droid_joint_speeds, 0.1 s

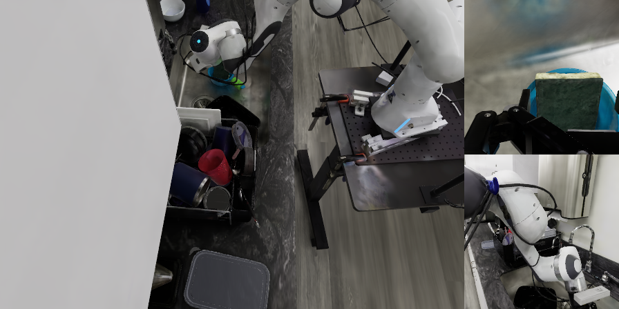R joints -31 64 6 -80 -55 130 -53, 573 -390 -83, -22 -50 -84, -92 40 1, 88. Camera 598 572 926, -3 -46 -89, -100 7 0

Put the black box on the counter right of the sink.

[-0.07, -0.30, 0.09, -0.10, 0.39, -0.21, 0.09, 0.08]
